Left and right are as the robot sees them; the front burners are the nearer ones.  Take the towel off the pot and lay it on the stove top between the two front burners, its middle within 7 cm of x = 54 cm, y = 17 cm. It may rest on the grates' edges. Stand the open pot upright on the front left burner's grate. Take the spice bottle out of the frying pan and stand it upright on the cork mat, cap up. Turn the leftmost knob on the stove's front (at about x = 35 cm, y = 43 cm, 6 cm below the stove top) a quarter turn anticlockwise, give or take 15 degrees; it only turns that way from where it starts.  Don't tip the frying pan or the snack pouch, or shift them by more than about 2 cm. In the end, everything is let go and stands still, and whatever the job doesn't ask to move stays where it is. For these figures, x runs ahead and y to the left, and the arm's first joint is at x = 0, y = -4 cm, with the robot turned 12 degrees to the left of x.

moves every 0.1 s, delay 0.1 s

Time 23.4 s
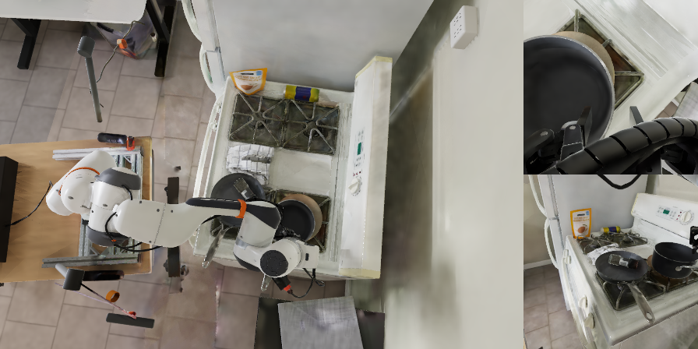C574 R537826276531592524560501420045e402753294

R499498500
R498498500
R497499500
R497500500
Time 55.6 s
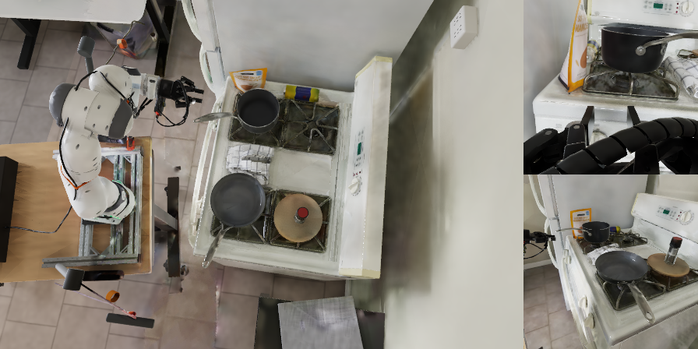C574 R444855426597519487489491401039e388746362

R505572514
R505558513
R504537512
R502521512
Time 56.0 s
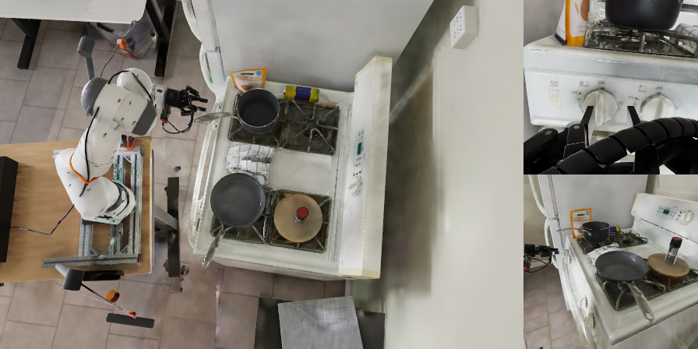C574 R445873426597521486488490401039e397758370

R502510511502501498500
R501504511502500498500
R501503510
R501504509
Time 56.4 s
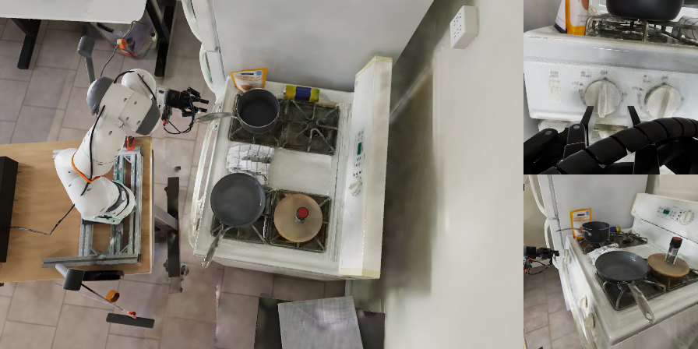C574 R445874427597521486487491401039e399762373

R501504507
R501504504
R501503502
hold
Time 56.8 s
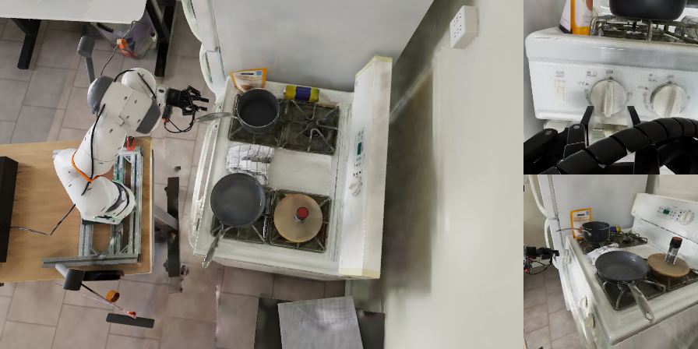C574 R445876429597520486487492401039e399763374

hold
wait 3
R506500499
R512501499
R513502498
